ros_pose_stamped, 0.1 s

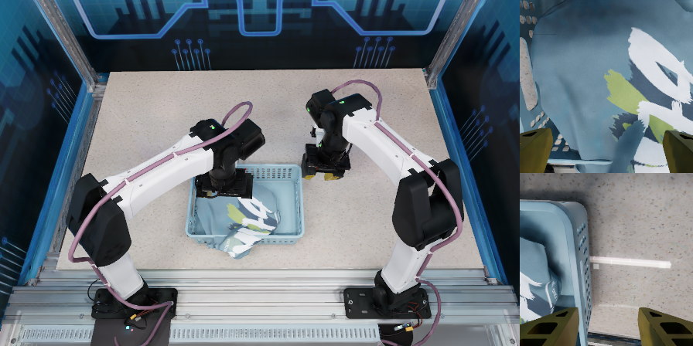R 286 -146 130, -5 15 -99, 1 -99 -15, 39. L 230 81 144, 7 3 -100, -3 -100 -4, 74. Camera -171 -11 943, 50 1 -87, 0 -100 -1
right_pose: {position: {x: 0.2861, y: -0.1456, z: 0.1304}, orientation: {x: -0.997, y: -0.007, z: 0.027, w: 0.077}}
right_gripper: {position: 0.0390}
left_pose: {position: {x: 0.2297, y: 0.0813, z: 0.1437}, orientation: {x: -0.999, y: 0.017, z: -0.034, w: 0.017}}
left_gripper: {position: 0.0737}

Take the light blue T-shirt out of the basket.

right_gripper: {position: 0.0399}
left_pose: {position: {x: 0.2436, y: 0.0804, z: 0.1144}, orientation: {x: -0.997, y: 0.002, z: -0.077, w: 0.005}}
left_gripper: {position: 0.0728}
